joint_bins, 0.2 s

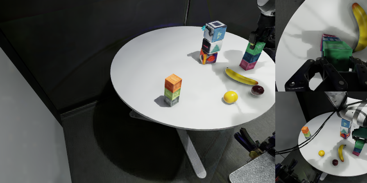R joints -30 50 2 -90 -4 139 -24, 610 -327 144, -1 -1 -100, 1 100 -1, 48. Camera 152 533 657, 65 -24 -72, -42 -90 -9

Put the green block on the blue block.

129 128 127 127 129 129 127 25
